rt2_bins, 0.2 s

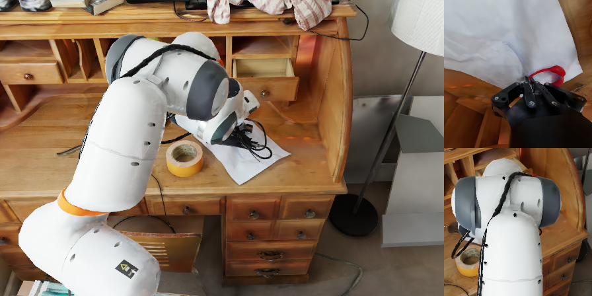R 654 -204 21, 41 -5 -91, 13 99 0, 6. Camera -277 -248 957, 68 6 -73, 9 -100 0

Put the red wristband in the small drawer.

0 128 129 136 128 128 128 255
